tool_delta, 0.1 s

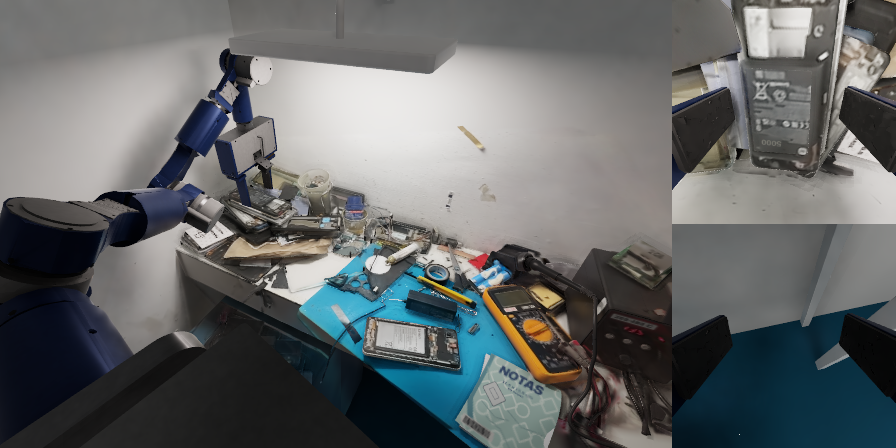R 639 739 60, 51 66 55, 75 -3 -66, 86. L -205 433 703, 0 100 3, -46 3 -89, 81. Base. Head 41 38. Camera 526, 0 61 80, 100 1 0

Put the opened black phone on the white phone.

R500500500 L500500503500500500499 B500500500
